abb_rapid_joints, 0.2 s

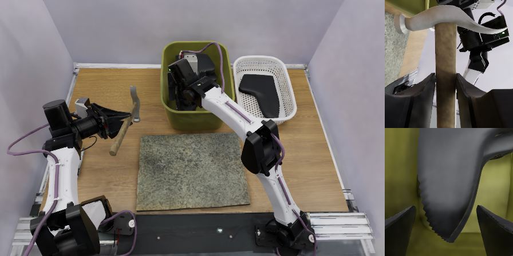R joints 44 136 131 -41 26 23, 473 68 156, 75 13 -64, 16 -99 0, 85. L joints 23 57 41 -17 64 -72, 269 241 257, 69 -68 -25, 33 -2 94, 28. Camera -169 18 940, 52 2 -85, 7 -100 2
T_ROB_R: MoveAbsJ [44.3,135.8,131.2,-40.8,26.5,23.4], vmax, fine, tool0;
T_ROB_R: g_MoveTo 84.7;
T_ROB_L: MoveAbsJ [23.2,56.9,41.0,-17.5,64.1,-71.7], vmax, fine, tool0;
T_ROB_L: g_MoveTo 28.2;

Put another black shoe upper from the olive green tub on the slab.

T_ROB_R: MoveAbsJ [43.1,139.3,132.5,-37.8,25.5,22.3], vmax, fine, tool0;
T_ROB_R: g_MoveTo 86.2;
T_ROB_L: g_MoveTo 0.0;
